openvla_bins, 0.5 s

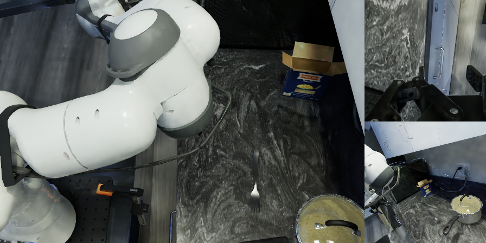R -71 -185 1198, 37 58 72, -93 25 27, 65. Camera 981, 0 -54 -84

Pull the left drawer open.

134 155 182 142 156 106 67
